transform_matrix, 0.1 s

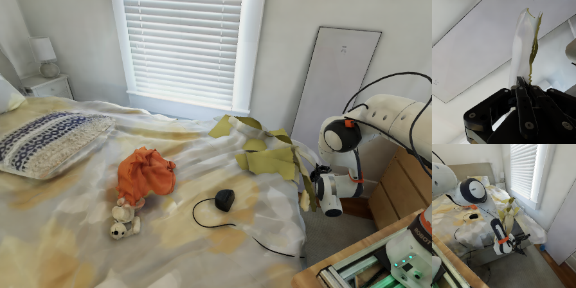R 597 -306 -88, 83 -55 -3, 32 53 -79, 5. Camera -68 646 712, 75 -35 -56, -40 -91 4
matrix: -0.449 0.319 0.834 0.597 -0.645 0.530 -0.550 -0.306 -0.618 -0.786 -0.032 -0.088; gripper: 0.005

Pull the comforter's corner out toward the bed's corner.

matrix: -0.456 0.331 0.826 0.602 -0.596 0.576 -0.559 -0.303 -0.661 -0.748 -0.065 -0.105; gripper: 0.000
